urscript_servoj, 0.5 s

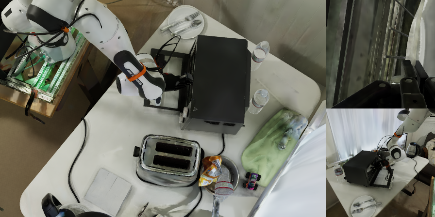R joints -23 27 17 -129 124 137 -73, 628 53 106, 73 55 -41, 33 24 91, 5. Camera 719 -508 1449, -12 28 -95, 92 38 0
servoj([-0.4046, 0.4748, 0.2957, -2.2458, 2.1612, 2.3859, -1.2681])
rq_move(240)

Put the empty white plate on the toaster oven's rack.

servoj([-0.4040, 0.4717, 0.2960, -2.2457, 2.1598, 2.3878, -1.2648])
rq_move(199)
